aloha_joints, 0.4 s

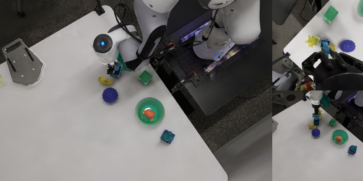R joints -21 21 -1 -138 -16 156 34, 442 -188 156, -8 -9 -99, 65 75 -12, 30. Camera 548 164 1212, -11 -16 -98, -83 56 0
[-0.373, 0.361, -0.011, -2.409, -0.272, 2.715, 0.587, 0.35]

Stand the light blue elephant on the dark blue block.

[-0.398, 0.362, 0.001, -2.401, -0.257, 2.707, 0.530, 0.00]
